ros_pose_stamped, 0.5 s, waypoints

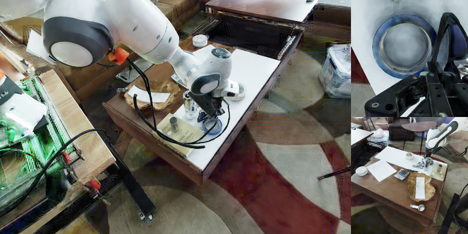R 606 -255 46, -3 5 -100, 13 99 4, 5. Camera 190 -613 746, 31 53 -79, 77 -63 -12
pose: {position: {x: 0.6057, y: -0.2553, z: 0.0457}, orientation: {x: -0.066, y: -0.997, z: -0.022, w: 0.017}}
gripper: {position: 0.0047}

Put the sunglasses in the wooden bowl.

pose: {position: {x: 0.6006, y: -0.2527, z: 0.1274}, orientation: {x: -0.068, y: -0.997, z: -0.025, w: 0.023}}
gripper: {position: 0.0002}
